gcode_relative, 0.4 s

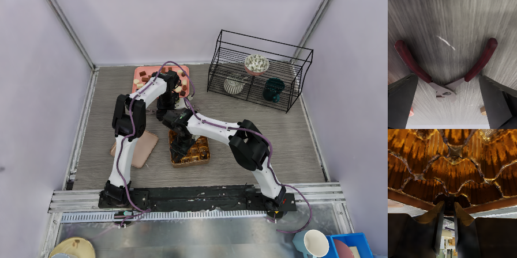R 173 88 55, -15 14 -98, -57 -82 -3, 14. L 432 179 13, 0 0 -100, -100 0 0, 87. Camera -133 0 939, 45 2 -89, 2 -100 -1

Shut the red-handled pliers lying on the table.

T1 G91 G1 X0.0 Y0.0 Z0.0 A0.0 B0.0 C0.0 S24.8
T2 G91 G1 X1.2 Y-0.9 Z0.0 A-0.1 B0.2 C0.1 S9.1
